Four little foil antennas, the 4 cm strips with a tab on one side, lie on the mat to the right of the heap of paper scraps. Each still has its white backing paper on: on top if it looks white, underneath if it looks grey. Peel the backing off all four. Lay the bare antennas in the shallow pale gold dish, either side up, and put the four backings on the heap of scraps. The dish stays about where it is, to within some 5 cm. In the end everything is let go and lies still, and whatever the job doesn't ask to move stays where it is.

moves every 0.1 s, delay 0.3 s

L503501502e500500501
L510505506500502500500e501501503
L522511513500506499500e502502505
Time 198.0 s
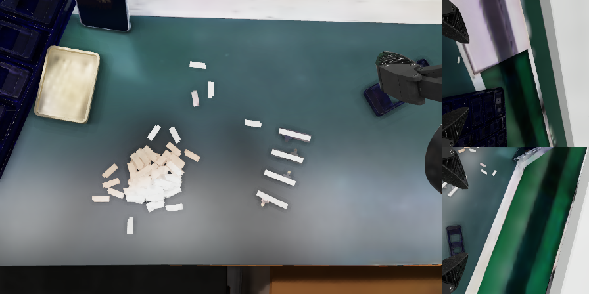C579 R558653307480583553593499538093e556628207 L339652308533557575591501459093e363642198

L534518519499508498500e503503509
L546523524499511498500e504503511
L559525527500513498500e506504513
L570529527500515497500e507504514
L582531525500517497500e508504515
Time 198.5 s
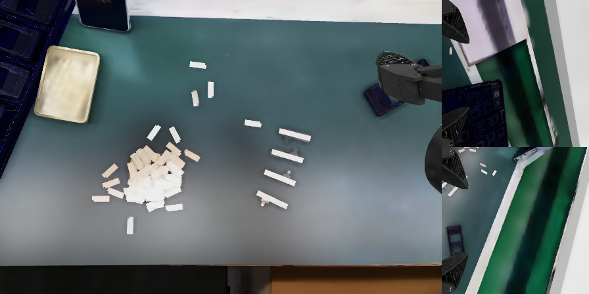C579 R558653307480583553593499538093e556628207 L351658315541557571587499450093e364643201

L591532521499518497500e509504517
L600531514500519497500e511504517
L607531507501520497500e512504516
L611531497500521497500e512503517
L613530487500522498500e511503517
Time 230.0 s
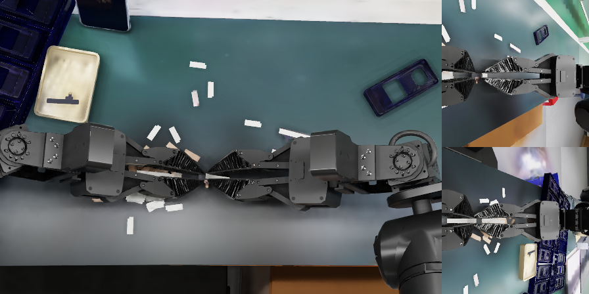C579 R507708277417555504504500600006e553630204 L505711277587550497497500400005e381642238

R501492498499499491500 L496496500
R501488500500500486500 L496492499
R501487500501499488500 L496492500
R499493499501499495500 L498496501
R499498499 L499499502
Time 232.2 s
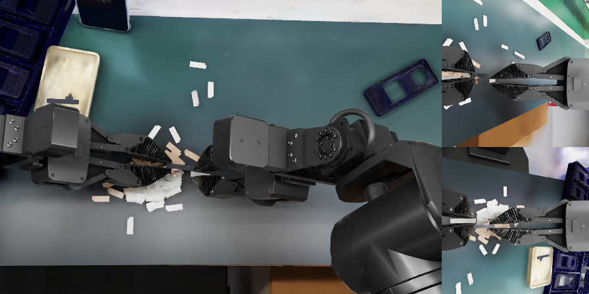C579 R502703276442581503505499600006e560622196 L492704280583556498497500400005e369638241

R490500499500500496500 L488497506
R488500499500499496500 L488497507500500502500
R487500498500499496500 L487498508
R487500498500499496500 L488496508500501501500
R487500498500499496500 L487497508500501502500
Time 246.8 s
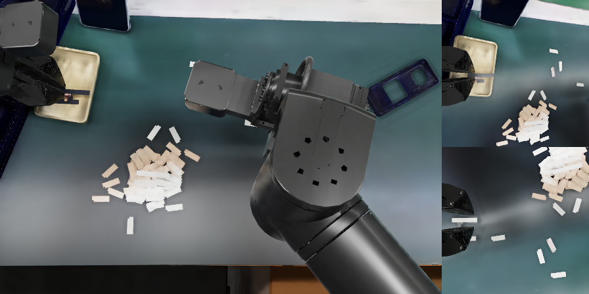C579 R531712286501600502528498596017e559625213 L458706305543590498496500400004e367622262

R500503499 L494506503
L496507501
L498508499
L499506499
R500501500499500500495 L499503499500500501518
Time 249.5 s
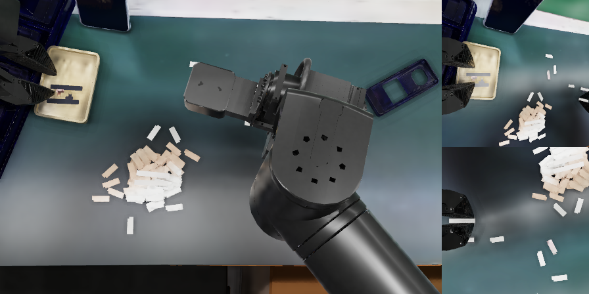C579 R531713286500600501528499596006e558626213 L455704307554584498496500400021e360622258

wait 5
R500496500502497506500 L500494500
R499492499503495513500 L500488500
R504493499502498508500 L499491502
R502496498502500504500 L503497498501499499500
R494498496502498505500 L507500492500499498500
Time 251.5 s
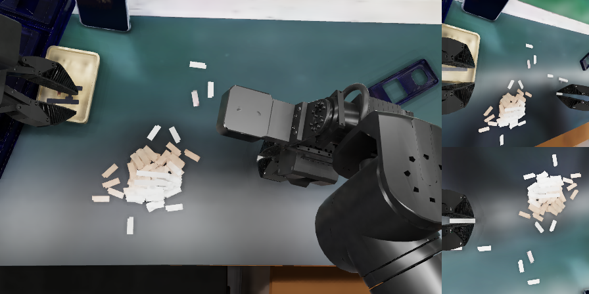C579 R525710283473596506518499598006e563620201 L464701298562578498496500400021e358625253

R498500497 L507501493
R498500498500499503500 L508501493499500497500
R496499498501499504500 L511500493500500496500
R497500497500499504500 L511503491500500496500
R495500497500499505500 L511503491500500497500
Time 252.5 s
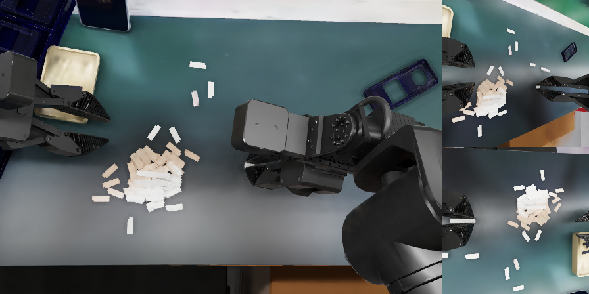C579 R520709280459591506512499599006e563619198 L475702289573569497496500400021e360630248

R495499498500499504500 L510503495500500496500
R496499498500499504500 L511505492500499496500
R495500498500499505500 L511504492500499495500
R495500497500499505500 L511505491500500495500
R495500498500499504500 L511506492500500496500
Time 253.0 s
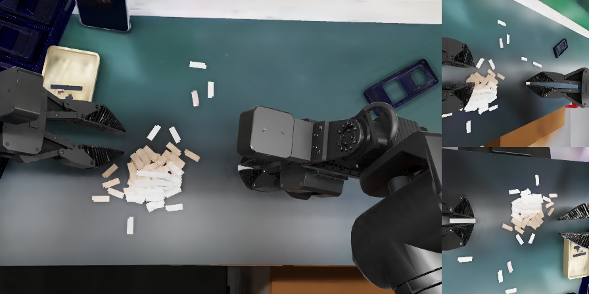C579 R518708279453588506510499599006e563619197 L480702286577564497496500400021e362632245

R495499498500499504500 L512505492500500496500
R497500498500499503500 L508504494
R496499499500499504500 L507506495499500498500
R494499499500499505500 L510505495500500497500
R494499499500499505500 L512507493500500496500
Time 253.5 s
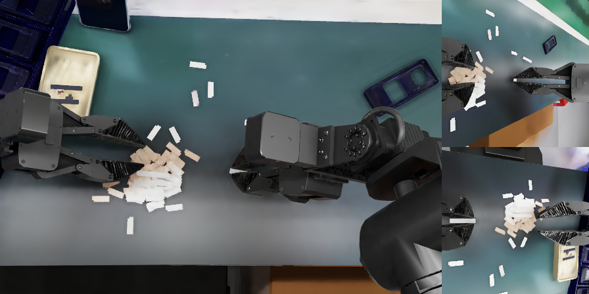C579 R515708278447585505508499600006e563619197 L486703282582557497496500400021e364635242

R493499498500498505500 L513507493500500496500
R493499498500498506500 L512508493499499497500
R493500498500499505500 L511507494499499497500
R495502498500500506500 L511507495
R494503499500500509500 L512509496
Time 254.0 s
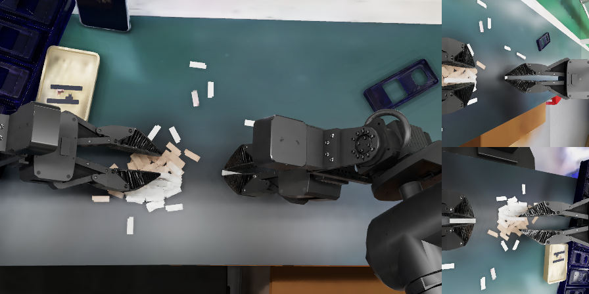C579 R512707277439579503504499600006e561621198 L492705279586551497496500400021e368638241

R496505499500500510500 L514508496
R495505500500500509500 L513508496
R497504500500501506500 L508506498
R496504500500501509500 L508506498
R495504499500500513500 L510507499
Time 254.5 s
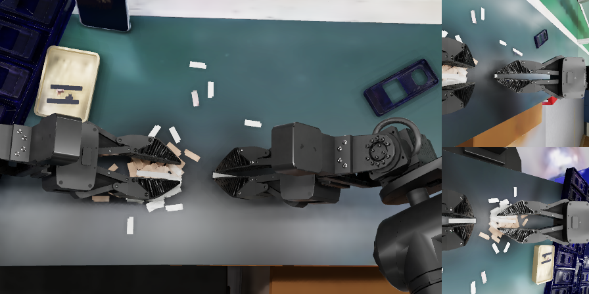C579 R509708277428570503504499600006e559624200 L498708277587550497497500400021e373640240

R496506500499500512500 L510506499
R497505502500501514500 L508506500
R496504502501501517500 L506507500
R498505501499501510500 L505507500
R499503504499501503500 L505506500
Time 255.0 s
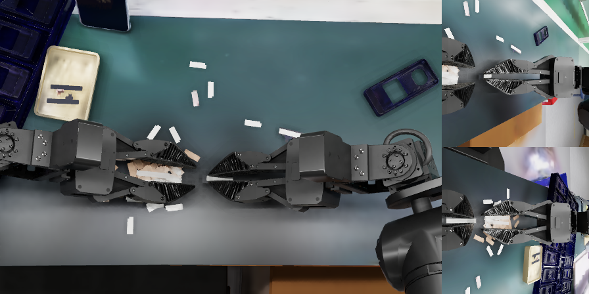C579 R507709276416553503503499600006e553630205 L503710277587550497497499400021e378641240

R501499503 L503504500501500500495
L501502500501500500495
L499502500500500501490
L499502500500500501491
L499501500500501500492
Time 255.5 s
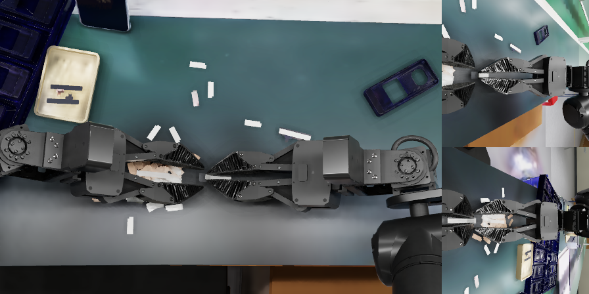C579 R507711277411546504504500600006e548634212 L505712277587549497497500400018e381641240

L500501500500501500494
L499502500500500501495
L500500500500500500495
L500499500500500500495
R500497501500500497500 L499500500500500500505
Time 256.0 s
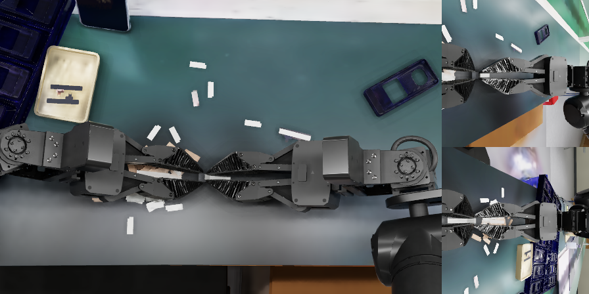C579 R506711277411545504504500600006e549633211 L504712277586550497496500400009e381641240

R501494500500500494500
R501494500501500496500
R501495500501500496500 L500499500
R502495500500500494500 L499498500
R503493500500499493500 L499497500
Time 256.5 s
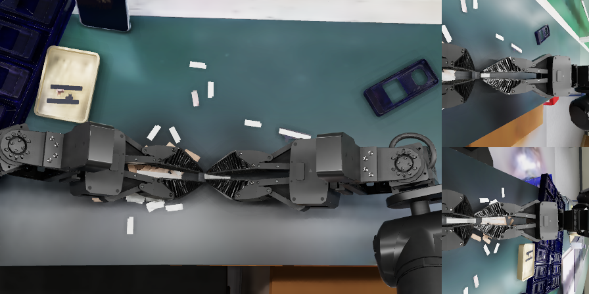C579 R506709277413550504504500600006e552631208 L505712277587550497496500400009e381641240

R502494500500500494500 L498498500
R502495501501500494500 L499498501
R502496499500500495500 L499498501
R502491500500500490500 L497494501
R503488500500500485500 L495491501
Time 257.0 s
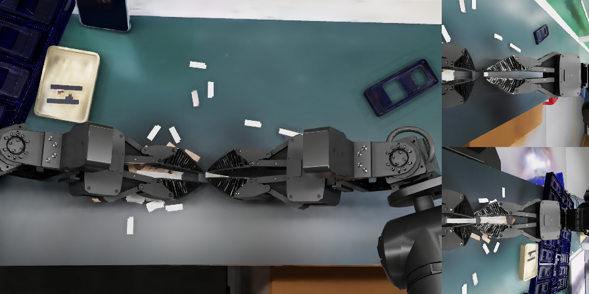C579 R507707277419558504504500600006e556627203 L504711277587550497496500400009e380641241

R501486499501499488500 L496492502e491496506
R500493498501499495500 L498496502e495497506
hold
hold
hold
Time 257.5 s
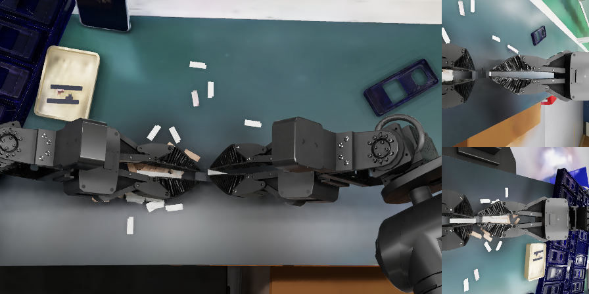C579 R507703277429570503504499600006e561621198 L503708277587550497496500400009e378640241

hold
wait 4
R497500500500500498500 L495497501500500501500
R493500501500500495500 L490494502500500502500
R490499501500499494500 L487492504501500503500
R490499500500499496500 L490492504
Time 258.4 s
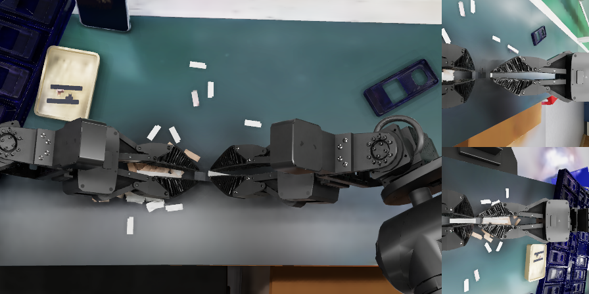C579 R508703277431572504505499600006e562620198 L502708277586550497496500400009e376639242

R490499499500499497500 L490493505500500501500
R490500500499500496500 L488495506500500502500
R489500500500500495500 L486495508
R488499501500499496500 L488493508500500502500
R488499500500499496500 L487495508
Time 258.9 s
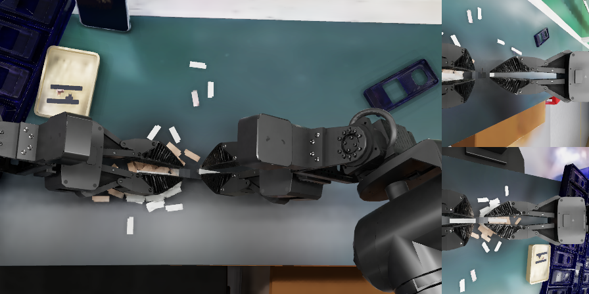C579 R504704277437578503505500600006e562620198 L496706278584554497496500400009e371638243

R489499501500499496500 L488494508500500502500
R488498501500499496500 L487495508
R489499501500500496500 L489495509501500502500
R488499501500500497500 L488497510
R488500500500499497500 L488497509500500502500
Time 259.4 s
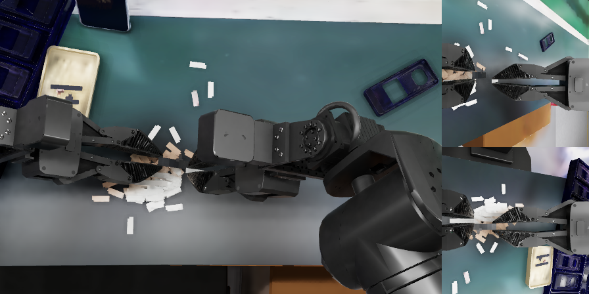C579 R500704278445583503504499600006e561621199 L490703281582557497496500400009e367635245

R488500501500499496500 L487498510
R488500501500499496500 L489496510500500501500
R487499501500499496500 L488497510500500502500
R488499500500500496500 L488497511
R487499500500500497500 L488497510501500501500
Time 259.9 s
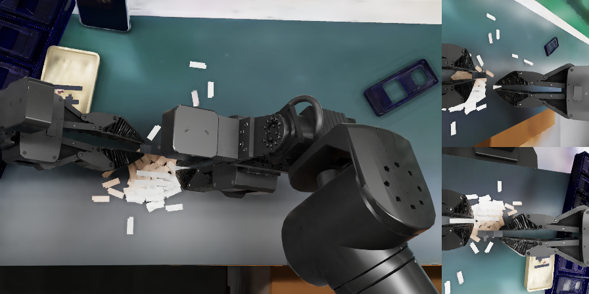C579 R496704279451587503504499600006e560623201 L484703285580560497496500400009e363633246

R488500500499499497500 L488499511
R490501500499499497500 L488499510500500501500
R490501501500499496500 L488499512
R490501500500499496500 L488500512500499502500
R489500500500499497500 L487500512
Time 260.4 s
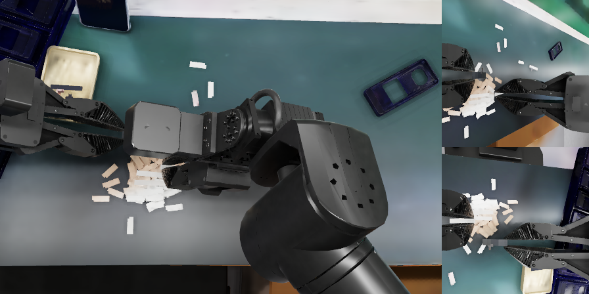C579 R492705279458591503504499600006e558626205 L478702290579562497496500400009e361631247

R490501500500500497500 L488499511
R490501500500500496500 L488499512500500501500
R490501499499499497500 L488500512
R491502500499499498500 L488500512
R494504501500500498500 L487501512
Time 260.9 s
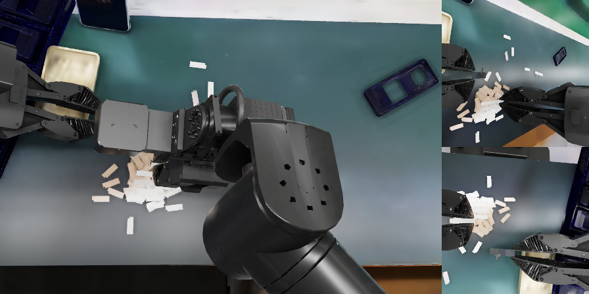C579 R490706279466594503505499600006e555629208 L473702295577563497496500400009e359629248

R495505500500500497500 L488501512
R495505499 L488500513
R494504499499499498500 L488500512
R496505499499500497500 L488501512
R496503500 L491500510
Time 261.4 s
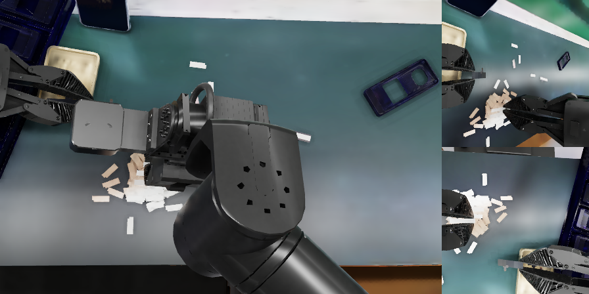C579 R487707280470595503504499600006e552631212 L467702300577564497496500400009e357627250

R497502499500500500514 L491500510
R499501500500500500513 L490500511
R499501499500500500510 L488501512
L488501513
L490501511
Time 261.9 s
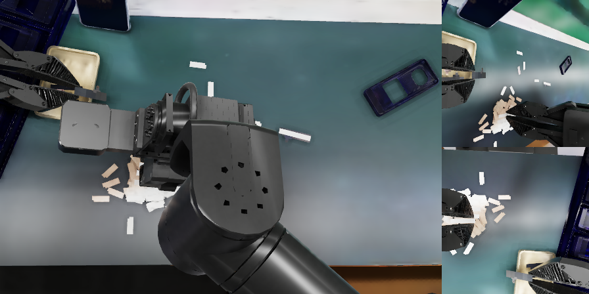C579 R486709280473596502504499600014e551632213 L463702304577564497496500400009e356626250

L490501511
L490501510
L490500511
L494500508
R500496500 L498501504
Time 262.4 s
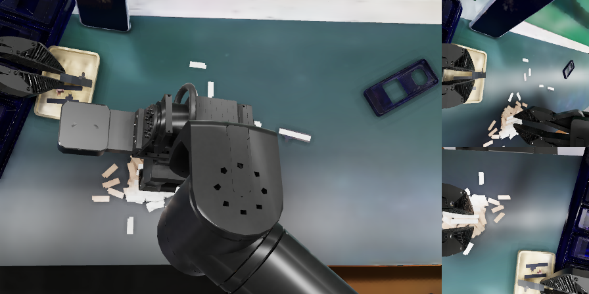C579 R486709280473596502504499600017e551632213 L457703309577564497496500400009e356625251

R500492500 L500502501
R499490500 L501502500
R500490501 L501503500
R500491501 L501503500
R501492502 L501502499
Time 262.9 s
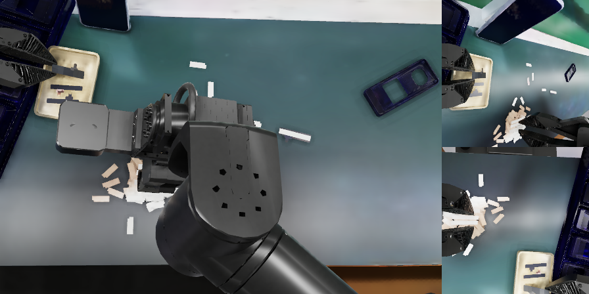C579 R486707279473596502505499600017e551632213 L456704311577564497497500400009e356625252

R501493501 L501502499
R501495501 L501502499
R500497501 L501501498500500501514
R501499502 L502501498500500501513
L502500499500501500510
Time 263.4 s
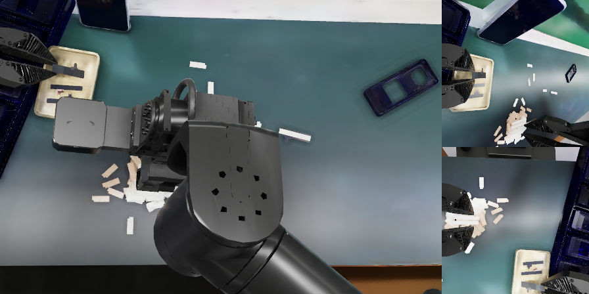C579 R486703279472596502504499600017e551631214 L455705311577564498497500400009e357625252

hold
hold
hold
hold
R500499500 L501497500
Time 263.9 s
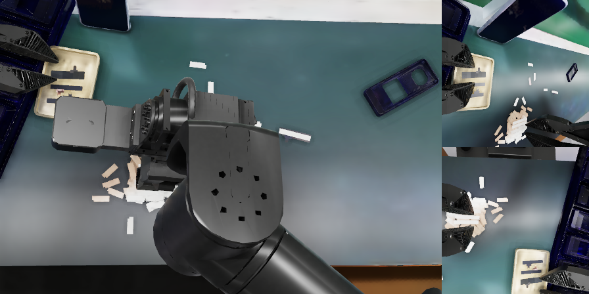C579 R486703280473596502504499600017e552631214 L456705311577564497496500400021e357625252

L500496500
L500495500
L498496501
R500499500 L498495501
R500498500 L498494501
L498494501
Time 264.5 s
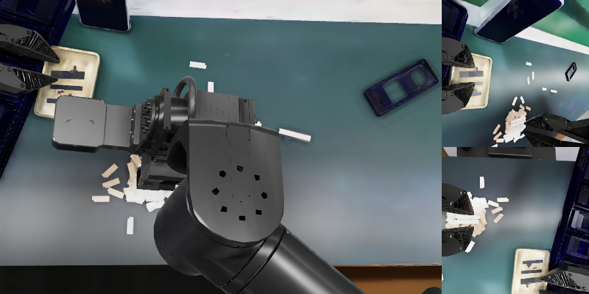C579 R486703280473596502504499600017e552631214 L456704311577564497496500400021e357625252

L499494502
L499495502
R500499500 L499495502
L498495502
L498496502
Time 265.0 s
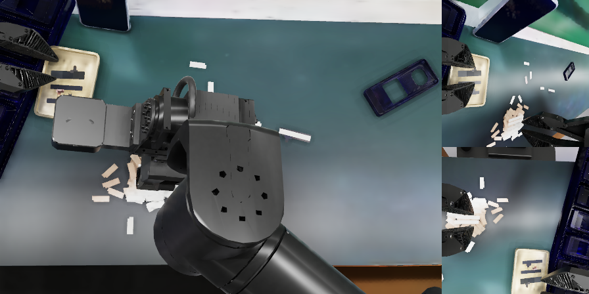C579 R486703280472596502504499600017e552631214 L456701310576564497496500400021e356624252

L498498502
L498499501
L498499501
L499499501
hold
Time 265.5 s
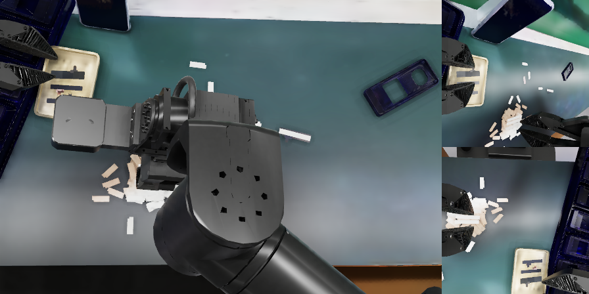C579 R486702280473596502504499600017e553630215 L456700311577564497496500400021e355624252

hold
R513504505499501497500e503498503
R547515517498505491500e509492507
R587523530498510484500e516485510
R612521535498514481500e520480511
R607512531499514483500e518481510
R575504520499510489500e512486507
R532501508499504496500e505494503
R506501501
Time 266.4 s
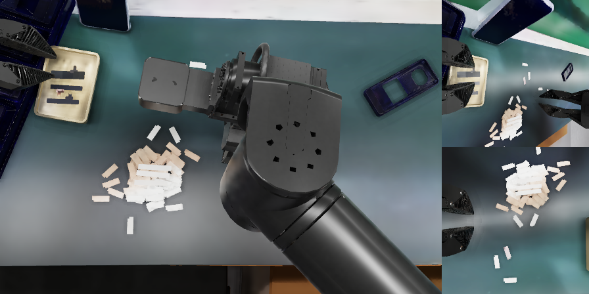C579 R526710291497600501520499598017e558626218 L456700311577564497496500400021e355624252

hold
hold
hold
R500503499
R500504499
